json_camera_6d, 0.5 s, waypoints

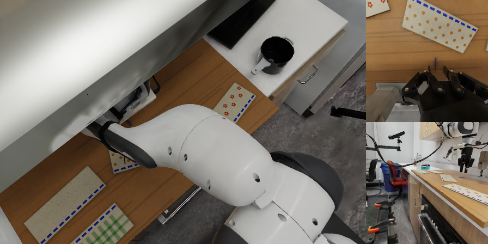R -183 -26 889, 2 39 92, -78 59 -23, 44. Camera 907, 0 -38 -93
{"arm": {"position": [-0.183, -0.026, 0.889], "rotation": [0.631, 0.710, -0.313, -0.776, 0.586, -0.234], "gripper": 0.044}}

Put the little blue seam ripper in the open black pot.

{"arm": {"position": [-0.179, -0.006, 0.925], "rotation": [0.645, 0.706, -0.292, -0.764, 0.598, -0.240], "gripper": 0.043}}
